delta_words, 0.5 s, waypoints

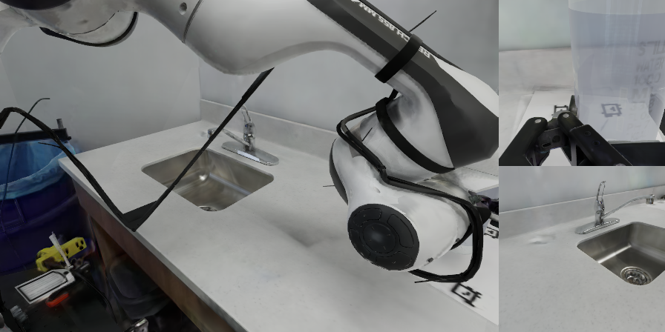R 393 266 423, 77 23 60, 62 -3 -79, 65. Camera 404, 0 44 90, 100 0 0

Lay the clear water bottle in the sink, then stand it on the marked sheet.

R right 7 down 3 away 6 tipaway 2 ccw 1 close 40
